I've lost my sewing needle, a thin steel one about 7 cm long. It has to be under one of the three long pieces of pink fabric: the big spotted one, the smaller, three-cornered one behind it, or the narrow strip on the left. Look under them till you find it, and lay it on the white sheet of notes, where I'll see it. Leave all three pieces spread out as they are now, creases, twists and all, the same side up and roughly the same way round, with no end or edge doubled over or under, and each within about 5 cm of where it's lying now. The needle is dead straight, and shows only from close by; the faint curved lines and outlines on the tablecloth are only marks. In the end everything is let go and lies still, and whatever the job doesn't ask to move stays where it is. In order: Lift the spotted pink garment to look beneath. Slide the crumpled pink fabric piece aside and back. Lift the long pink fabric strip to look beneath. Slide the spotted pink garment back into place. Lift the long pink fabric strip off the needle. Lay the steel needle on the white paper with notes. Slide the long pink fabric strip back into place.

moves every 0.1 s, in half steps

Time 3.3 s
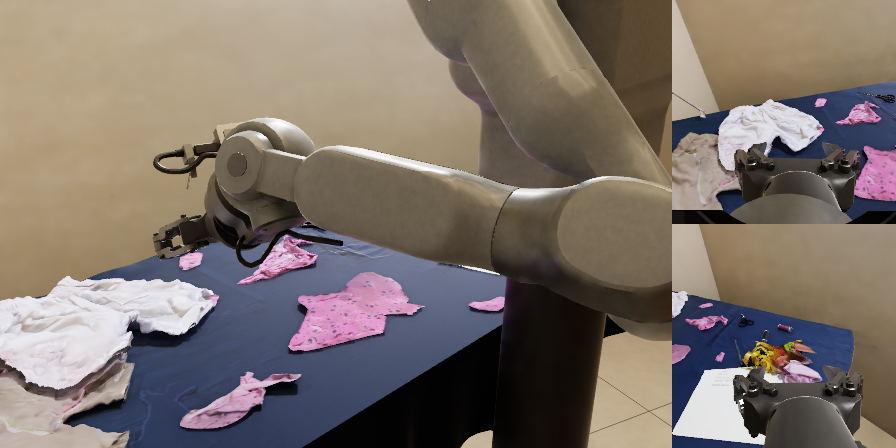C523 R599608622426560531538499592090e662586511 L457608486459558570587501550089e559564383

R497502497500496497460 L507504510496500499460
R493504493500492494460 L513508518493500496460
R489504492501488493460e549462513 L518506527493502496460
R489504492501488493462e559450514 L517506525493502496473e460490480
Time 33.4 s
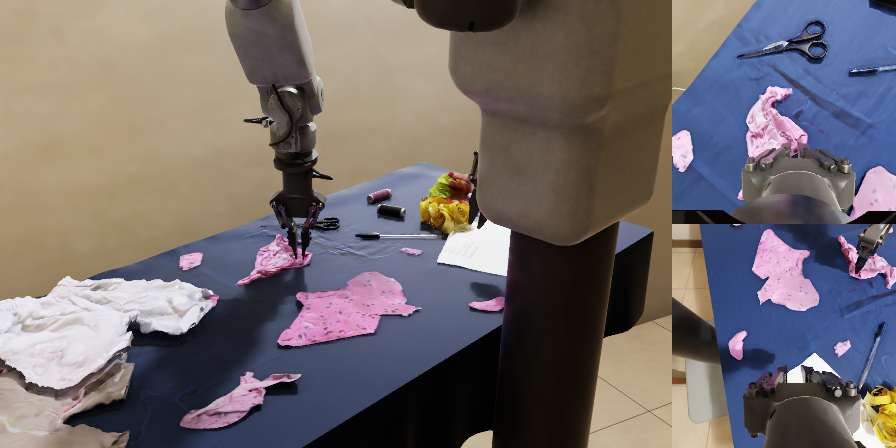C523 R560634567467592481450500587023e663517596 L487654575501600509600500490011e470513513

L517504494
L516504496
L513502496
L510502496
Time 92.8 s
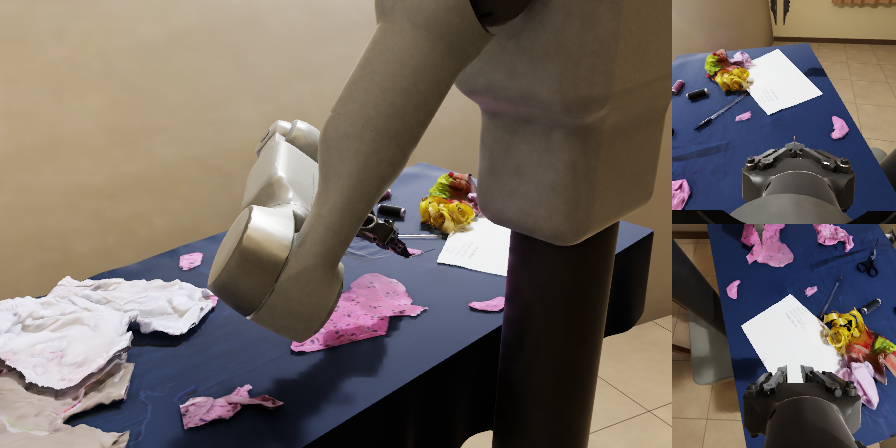C523 R594620600467593481450500587023e689521563 L532638544559568544559500419000e490588424

L520506520
L518506521e517518523
L518504521e518518524
L518504521
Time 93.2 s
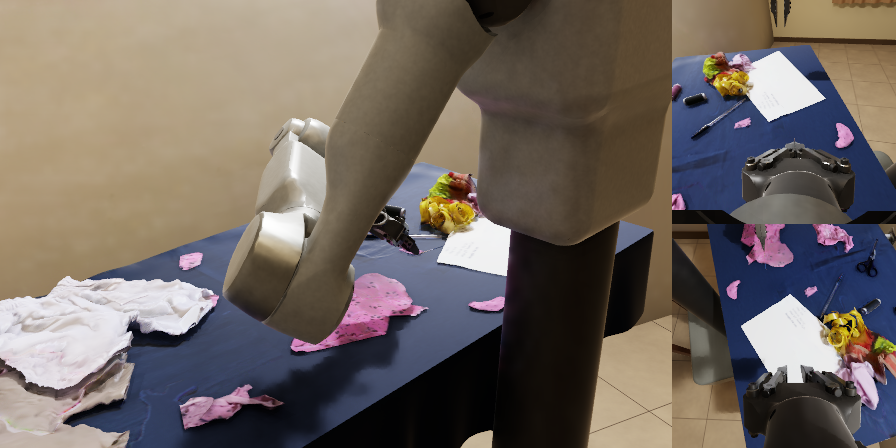C523 R594620600467593481450500587023e689521563 L536638548559568544559500419000e492591428

L514506514
L513504516500502500500
L516504518
L518506521
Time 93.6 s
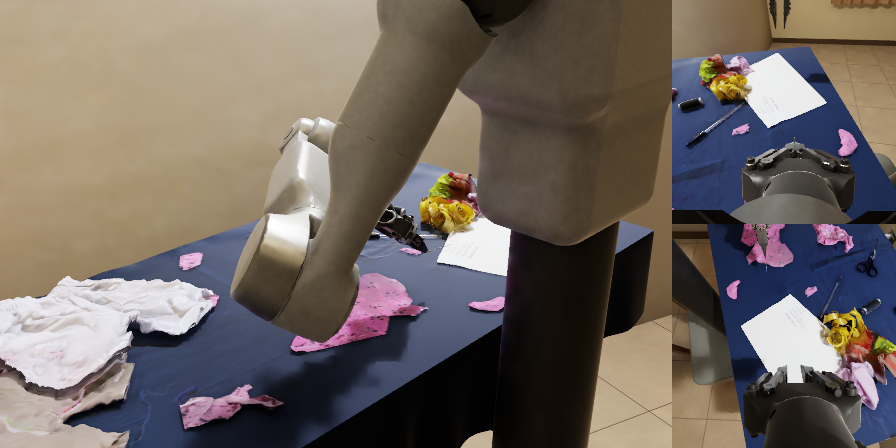C523 R594620600467593481450500587023e689521563 L540639552560567543558500419000e494593432

L518506521
L518506521
L518506521
L518506521
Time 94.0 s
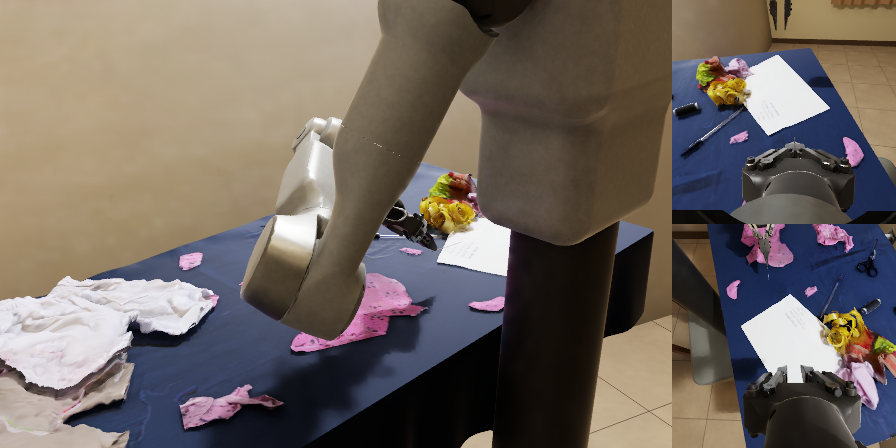C523 R594620600467593481450500587023e689521563 L544640556560567543558500419000e496595436

L511504514e518512518
L513504516e521514518
L518504518500502500500
L520506520
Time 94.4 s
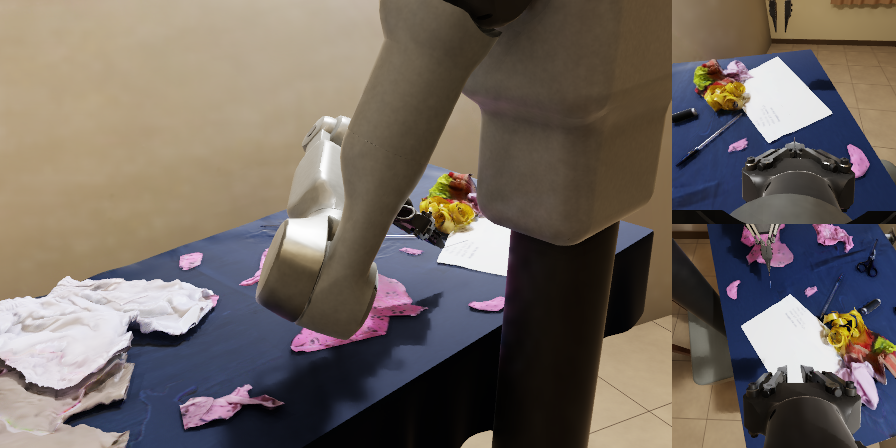C523 R594620600467593481450500587023e689521563 L548641559560567543557500418000e499597440

L518506521
L518506521
L520506520e523512523
L518506521e524512524
